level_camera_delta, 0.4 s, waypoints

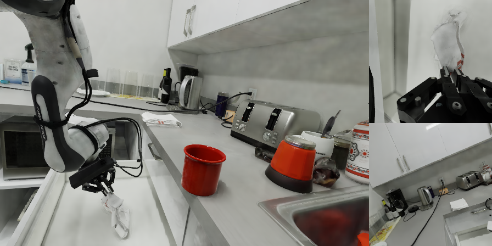R -227 470 635, 43 87 24, -75 49 -45, 12. Camera 222, 4 23 97, 99 -16 0

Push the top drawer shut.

R444558454489493518488
